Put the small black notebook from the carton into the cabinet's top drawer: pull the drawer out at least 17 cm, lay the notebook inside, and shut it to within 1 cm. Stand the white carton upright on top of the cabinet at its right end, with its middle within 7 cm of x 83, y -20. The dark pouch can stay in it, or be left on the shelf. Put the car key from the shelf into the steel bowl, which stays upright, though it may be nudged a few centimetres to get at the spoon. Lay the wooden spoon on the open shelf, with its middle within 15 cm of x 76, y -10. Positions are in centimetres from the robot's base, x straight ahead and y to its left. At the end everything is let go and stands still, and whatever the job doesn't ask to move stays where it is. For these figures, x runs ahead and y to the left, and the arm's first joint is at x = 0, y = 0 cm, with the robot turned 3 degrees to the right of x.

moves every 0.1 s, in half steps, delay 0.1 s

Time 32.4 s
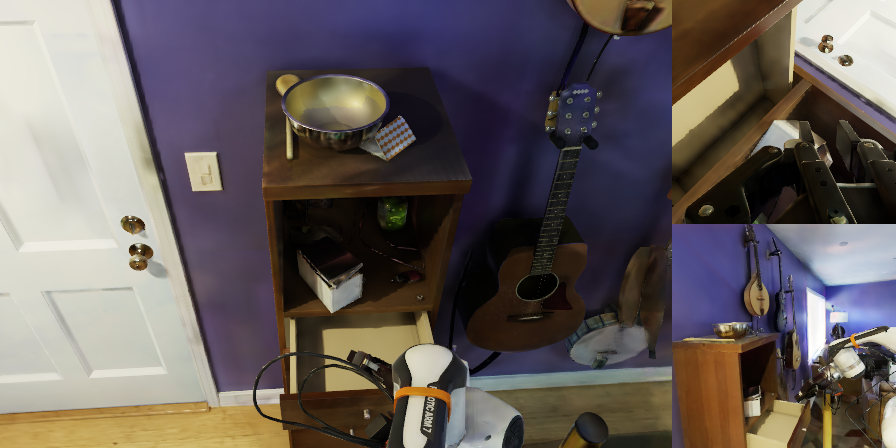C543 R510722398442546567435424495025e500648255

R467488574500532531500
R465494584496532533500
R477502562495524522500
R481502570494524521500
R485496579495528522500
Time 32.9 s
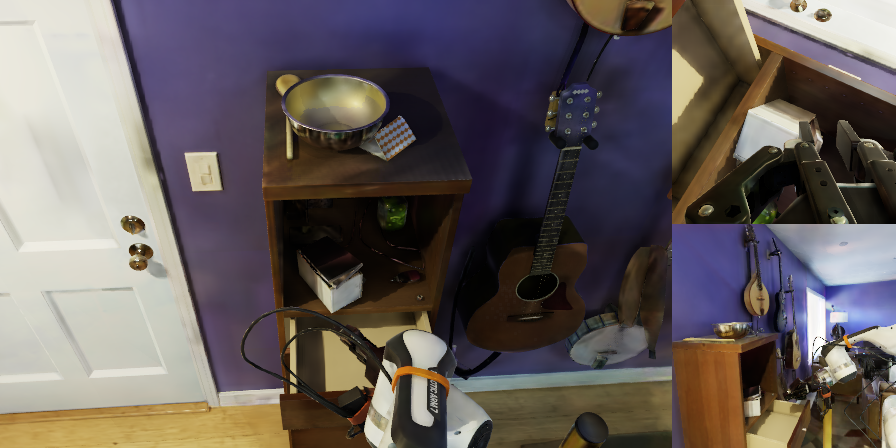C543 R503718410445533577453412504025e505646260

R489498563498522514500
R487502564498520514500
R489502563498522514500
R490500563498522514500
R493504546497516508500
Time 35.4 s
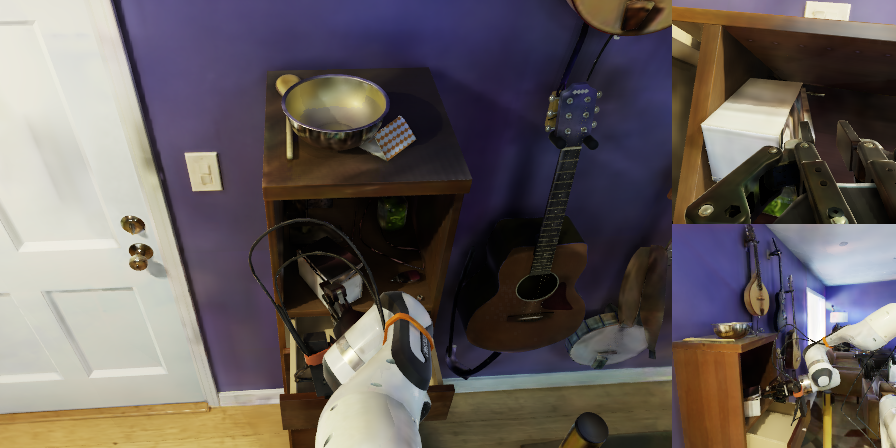C543 R496715433461521590482403516025e506638282

hold
hold
hold
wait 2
R487506515501502502500
R478514528502506504500
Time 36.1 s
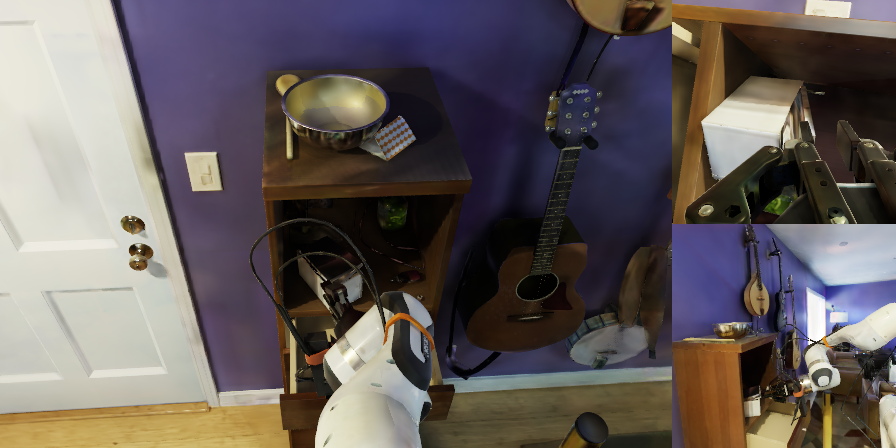C543 R497715433461521590482403516025e506638282

R478514528
R484516535
R491514540503502501500
R495506536
R499504534
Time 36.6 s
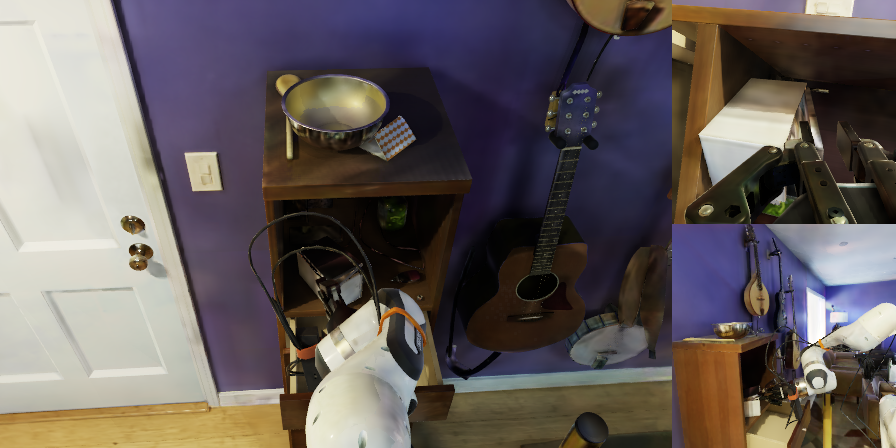C543 R494718438465521591484403516025e504637288

R501502529
R502498528
R503496525
R505496524
R507496523
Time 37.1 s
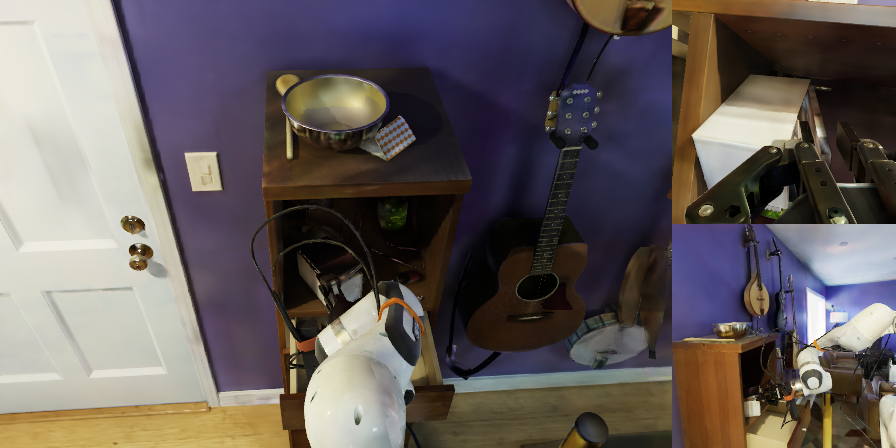C543 R495719442465521591484403516025e504636293

R508496521
R505496515
R504496509
R503496505504498503476
R504496505504498503476
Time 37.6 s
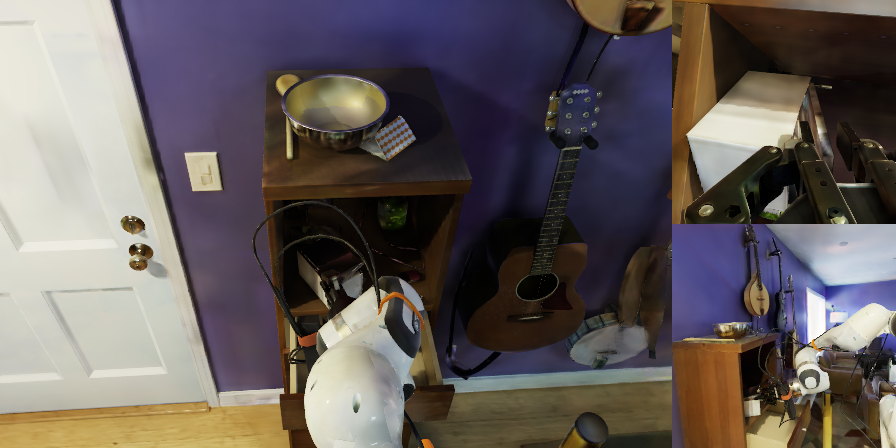C543 R495719445465521591483403516023e503636296

R504494503504498503478
R504496503504498503488
R503496501501498502492
R500496500501498502492
R499496498500498500492
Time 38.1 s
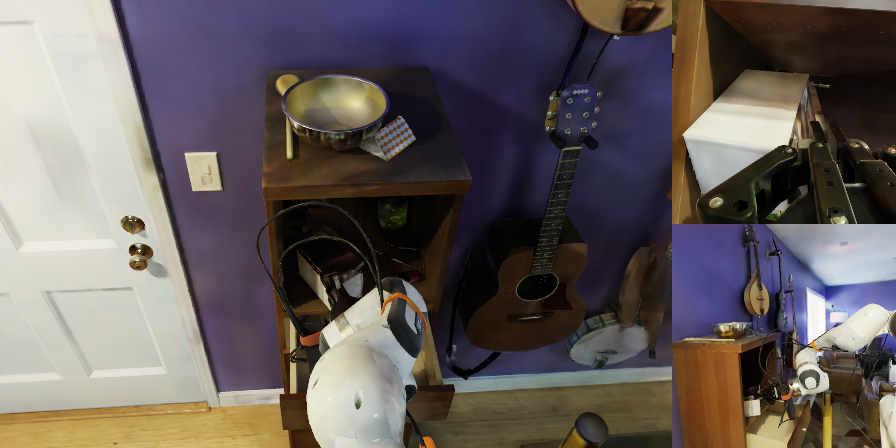C543 R496719445465519592485402515008e504636297

R497498499
R496498497
R496498497
R497498499
R497498499
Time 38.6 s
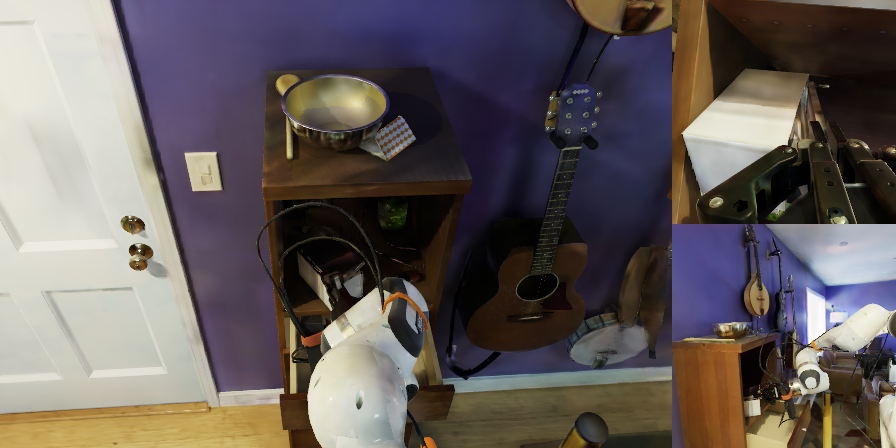C543 R496719445464519591484402514008e504636297

R497498499
R497498499
R497498499
R497498499
R497498499
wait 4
R502468495
R505438488
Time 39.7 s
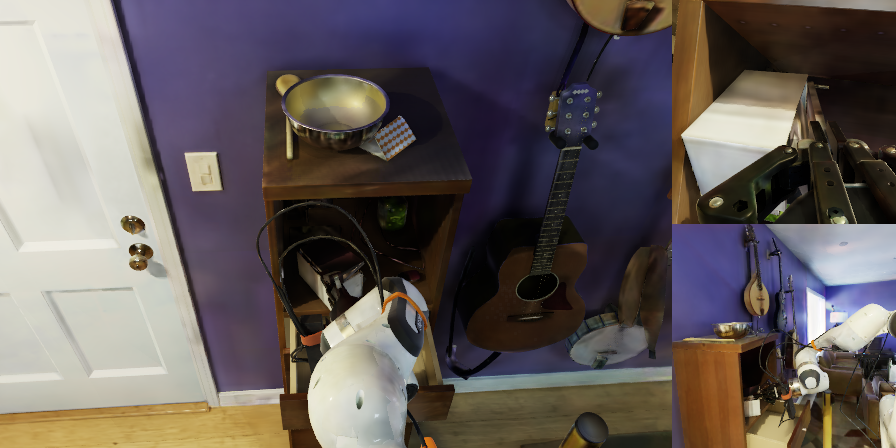C543 R496718445464519591485402515008e504636296

R513420485501494502492
R517414480501488502492
R523430478503476505492
R523450478504466509492
R524476462502458508492
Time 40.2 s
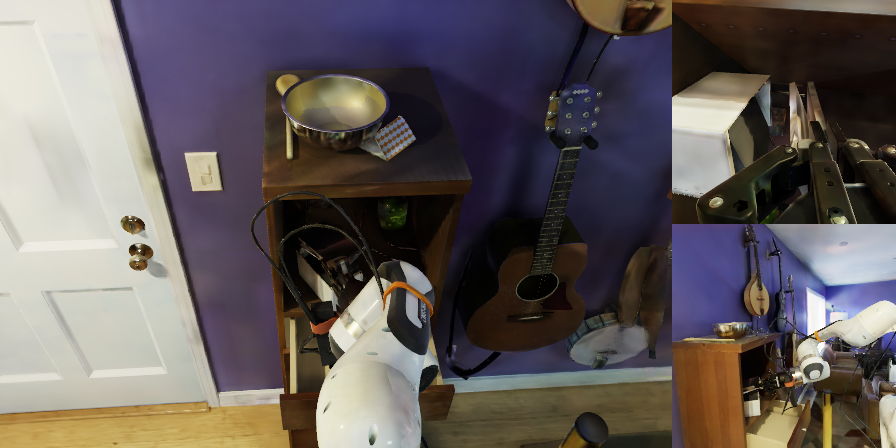C543 R497705443454517587485402512008e506637289

R527498447498456505492
R529518432494458501492
R529528423492462497492
R526534425491468495492
R524538422491468495492
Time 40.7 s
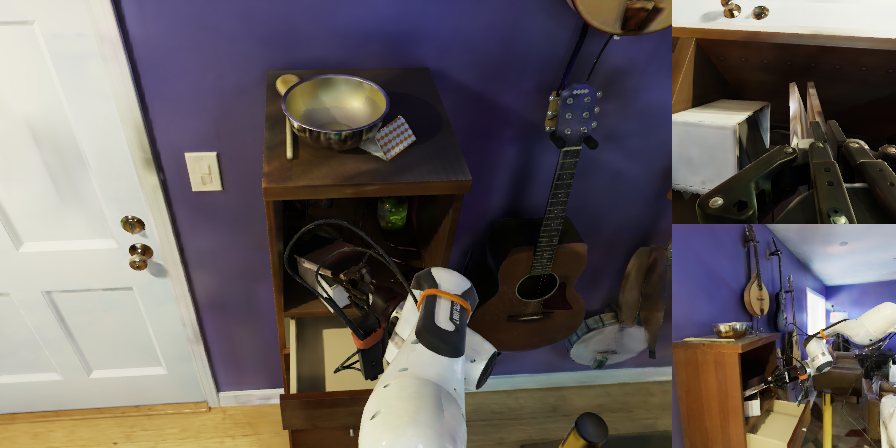C543 R502705432431519570483402509008e509637287

R522540418490468494492
R524538422491470495492
R528540424488468495492
R530540425488466495492
R529536441490470494492
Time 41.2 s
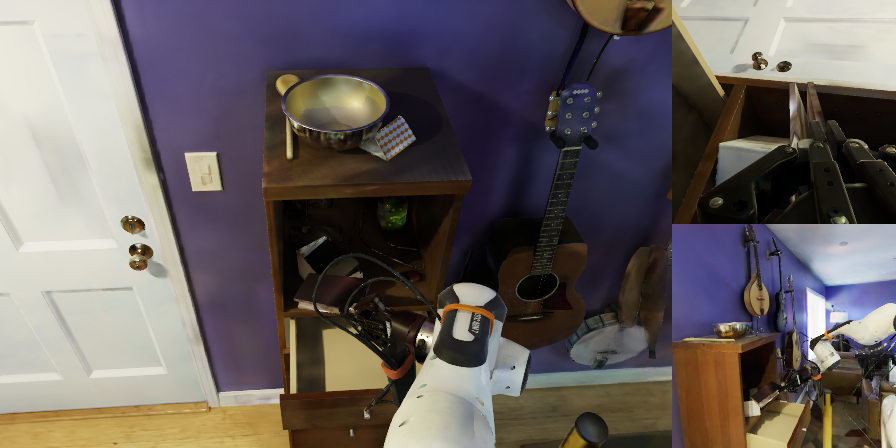C543 R505712415419526552476404511008e510637287

R532552460487474495492
R532568475484476494492
R529568486486480494492
R528578511484488494492
R527584529485494496492
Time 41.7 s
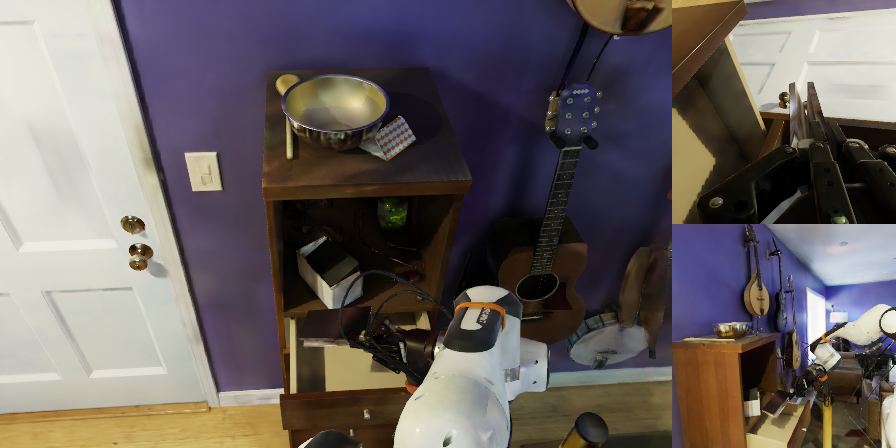C543 R509722406413534536471406518008e512637295

R526590540485496496492
R520570537490496498492
R517572543490498498492
R516572550490498498492
R516576557490500498492
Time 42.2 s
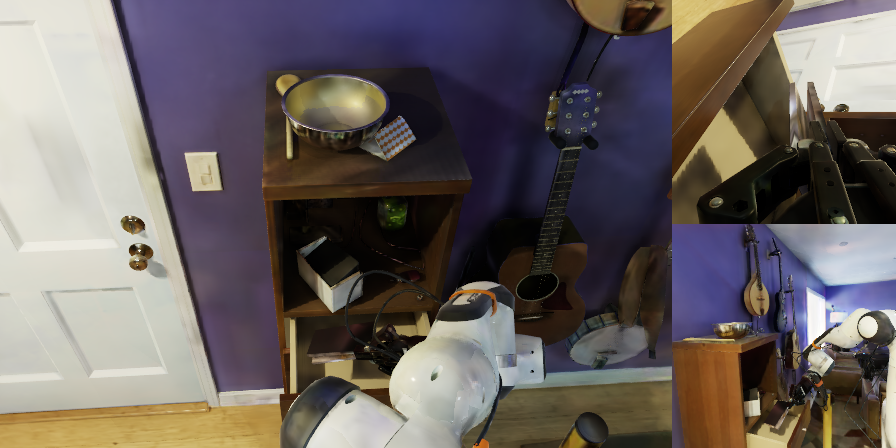C543 R513736409414541530467410529008e512638311

R514564551494500501492
R512562548494500501492
R509554542
R508548539498500501492
R507540537
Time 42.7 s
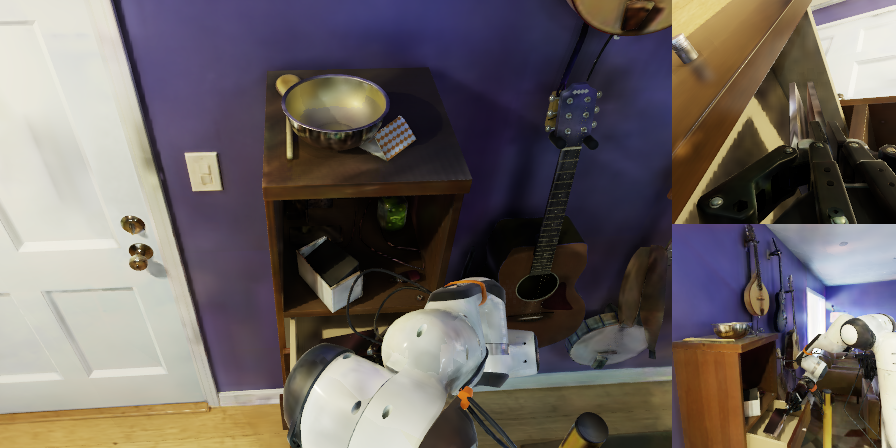C543 R515748414415545526465414536008e512642325

R505534533502500504492
R505526529
R503522525
R502520521506502504492
R501520520506502504492
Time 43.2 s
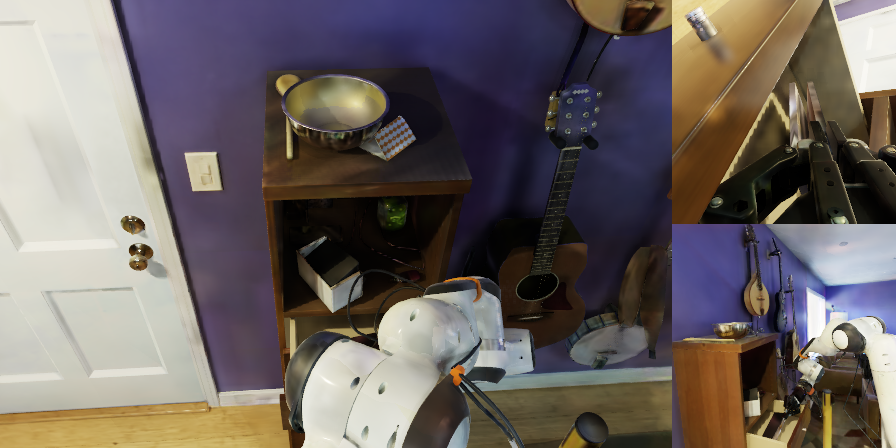C543 R516754417415547524464415539008e512644332

R500520518506502504492
R502518517508502503492
R503512519509502505492
R503508519509502505492
R503504519509502505492
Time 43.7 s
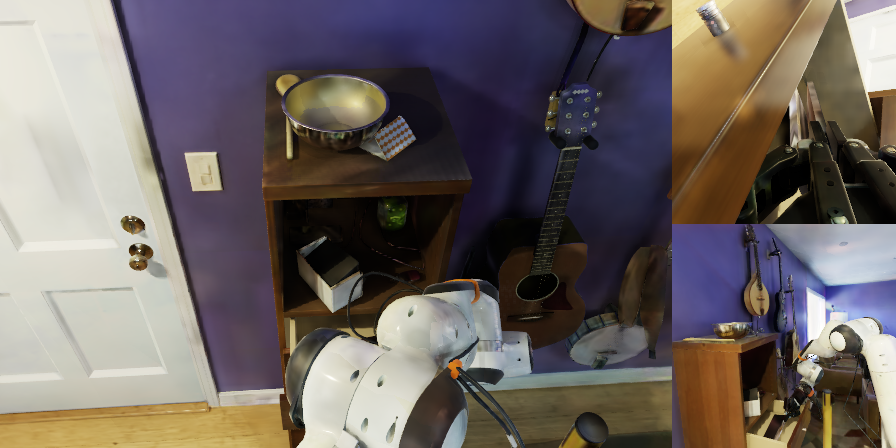C543 R515757417415547524464415540008e512646334

R502502517509502505492
R502500517509502505534
R502502513506502504534
R502502508504500503533
R502502504503500501524
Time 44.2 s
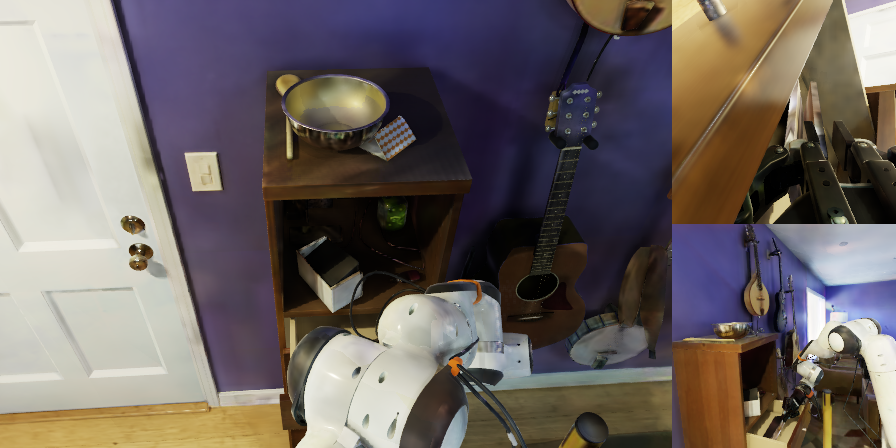C543 R516757419415545526466414537022e512646335

R501502502500500500516
R500500500500500500507
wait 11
R516488492
R536478487
R542450477507492492490
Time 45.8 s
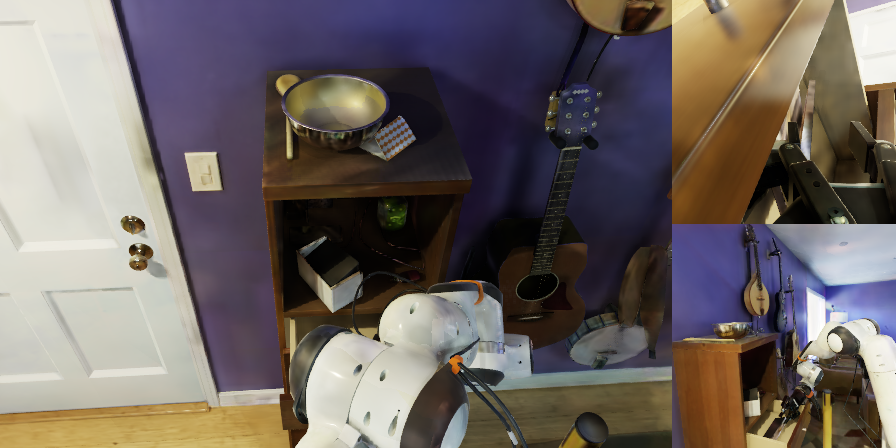C543 R516757419414544527467413536042e513646335

R542424468513484485490
R533408459520478477481
R524400453525474474489
R522422431532484473482
R522448413535492476492
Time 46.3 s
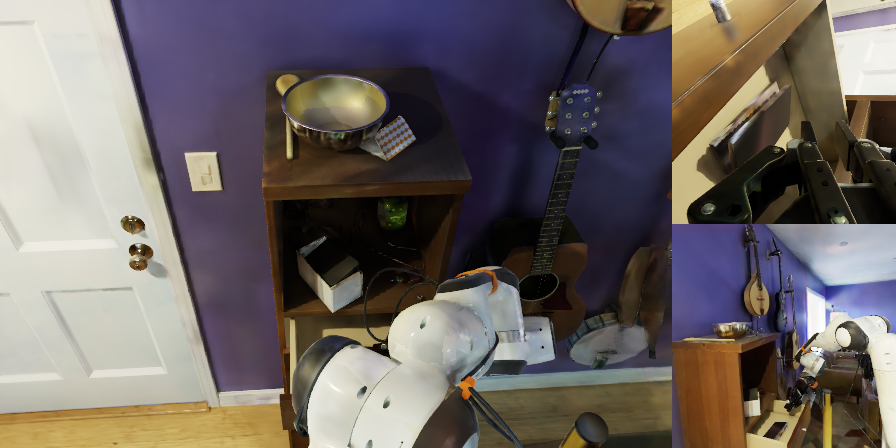C543 R523744415416550522455414524021e514643326

R516478419530500483493
R512500410531504485492
R510514406531506487492
R510520406531506485494
R509536409532510484495
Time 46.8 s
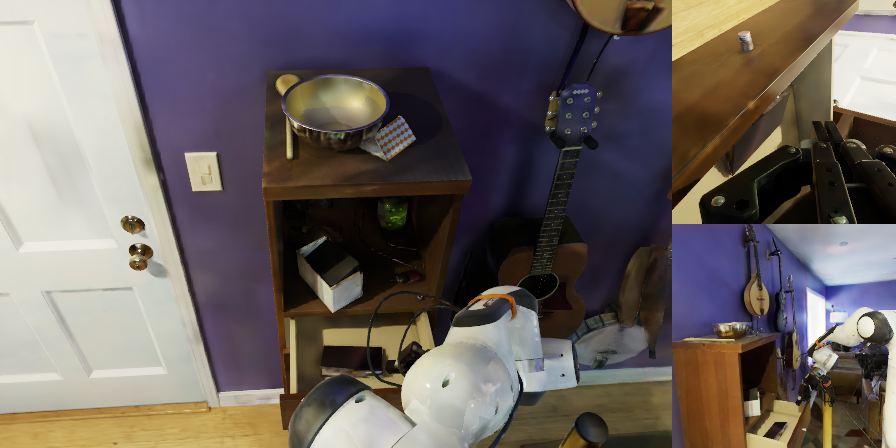C543 R528739401420552531448415507005e513638308

R507546419533512482495
R502546435530512483500
R494548456522510485500
R492548475517510485500
R493546490514510487500
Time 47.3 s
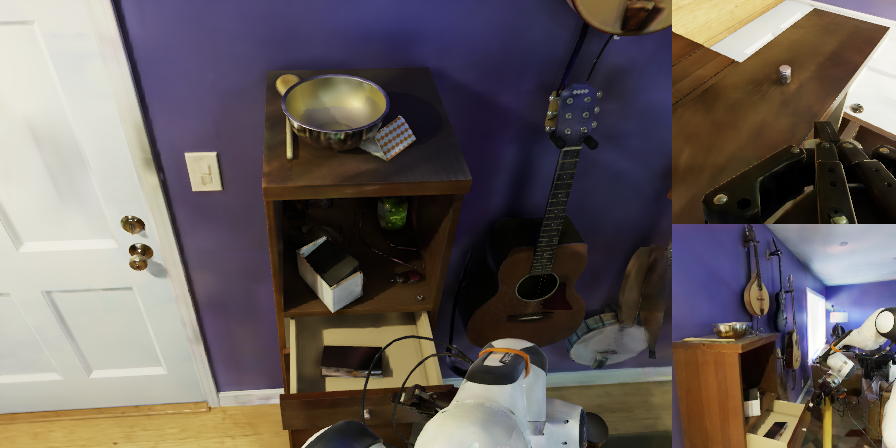C543 R530746389427551544442419497000e512637294

R494542496510510488500
R495538498508508489500
R497532499506508490500
R498530501507508492500
R498528501507506492500
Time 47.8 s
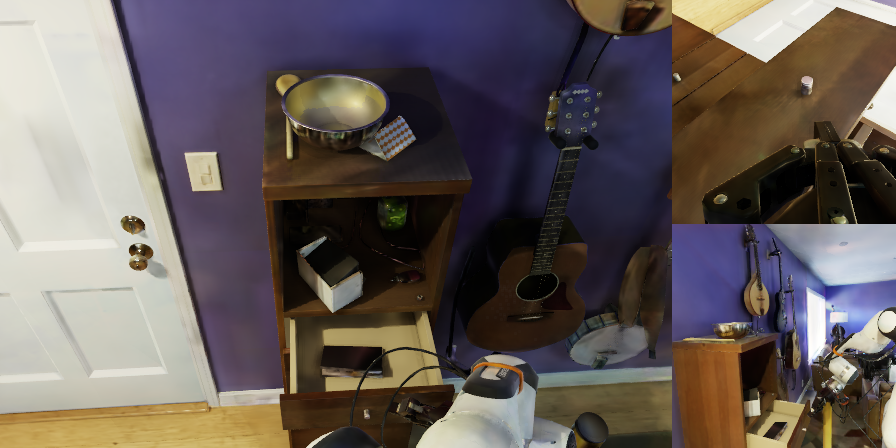C543 R529752388431552550438422496000e512637292

R498528501506506490500
R498528501505506491500
R498524501503504492500
R498518501502504495500
R500516500502502495500
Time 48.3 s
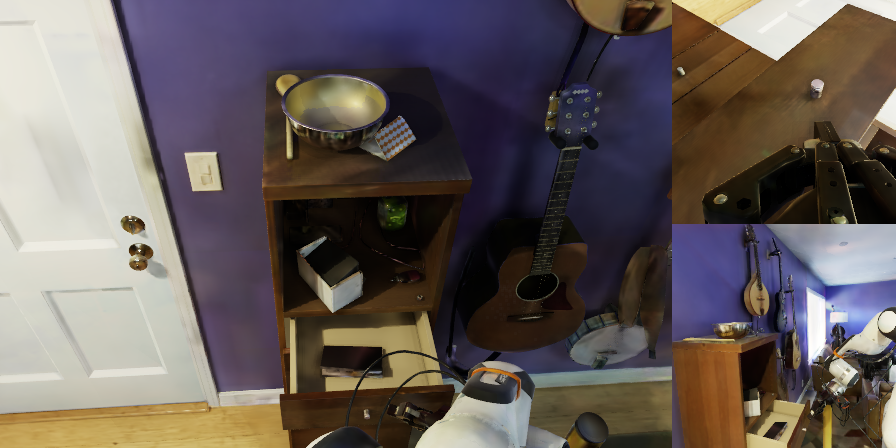C543 R529755389433552553436423495000e512637292

R500514500
R500514500
R500514500
R499512498
R499508498
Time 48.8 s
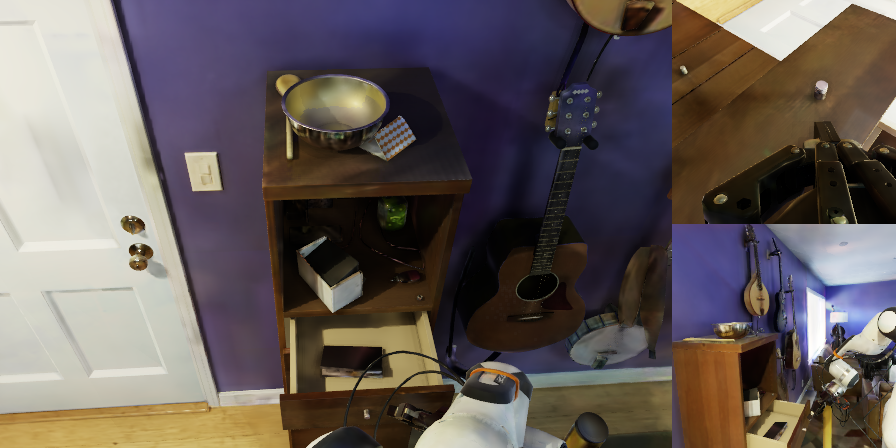C543 R529756389434553553435424495000e512637293

hold
hold
R501496502
R501496502
R501496502
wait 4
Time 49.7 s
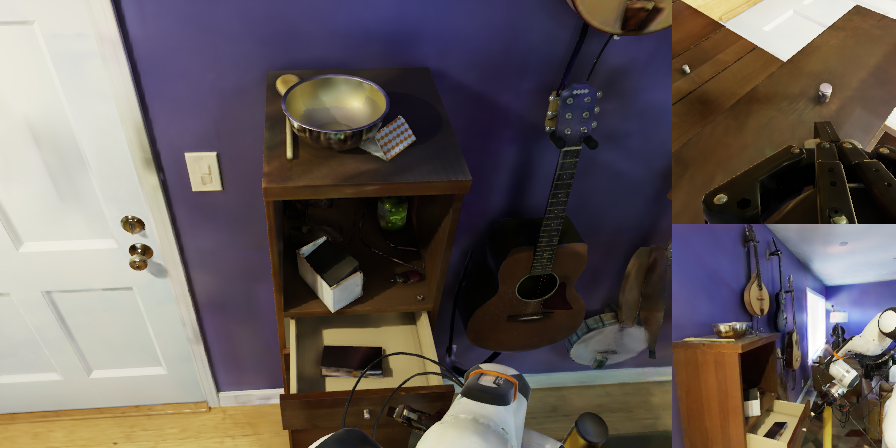C543 R529757389435553554435425495000e513637292

hold
R499500516505498493500
R498500532511494486500
R496500560514492482500
R493500581515490480500
R494502588511490481500
R495504600511488481500
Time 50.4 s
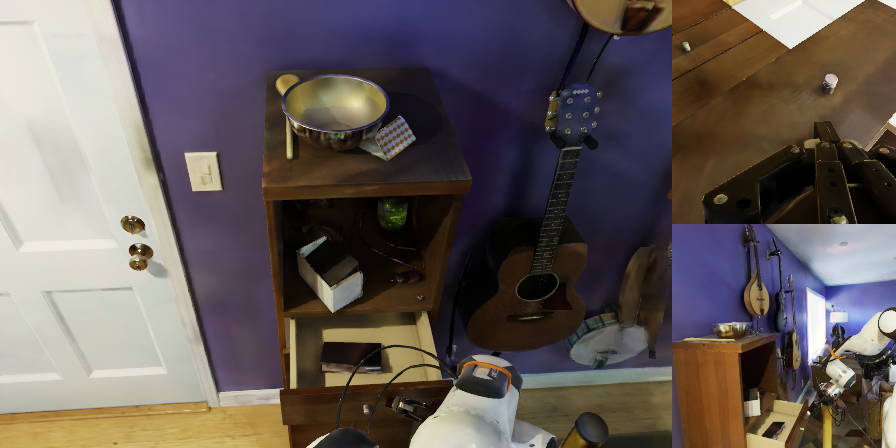C543 R528756395438554557429431488000e513637294

R496508606511488481500
R500510609510488480500
R500514614508488480500
R499514616508488480500
R499514616510488480500
